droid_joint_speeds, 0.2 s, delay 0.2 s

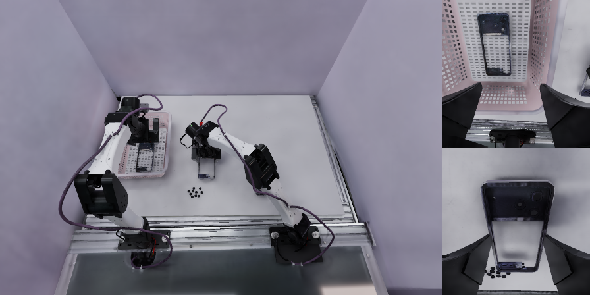R joints 47 140 126 -66 11 46, 343 55 39, 25 1 -97, 0 -100 -1, 80. L joints 0 93 86 -57 -1 -2, 361 307 173, 44 2 -90, 4 -100 0, 91. Camera -158 5 961, 52 -2 -85, -3 -100 1

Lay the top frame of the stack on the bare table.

[0.00, 0.00, 0.00, 0.00, 0.00, 0.00, 0.28, 0.00, 0.00, 0.00, 0.00, 0.00, 0.00, 0.00]
